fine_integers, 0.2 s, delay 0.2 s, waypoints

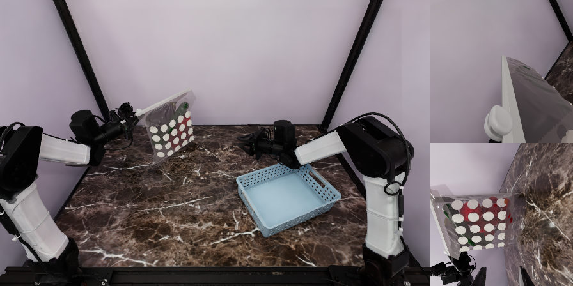R 458 -87 131, 55 80 -23, -14 -19 -97, 29. L 463 286 254, 73 -68 8, -53 -64 -56, 1. Camera -180 8 658, 77 1 -64, 0 -100 -1
45762,-8652,13063,-17424,5467,-4225,2926,46316,28576,25436,16102,-12746,22232,137

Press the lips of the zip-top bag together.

45766,-8642,13096,-17505,5434,-4250,3011,44342,26460,25138,16326,-14374,23260,0
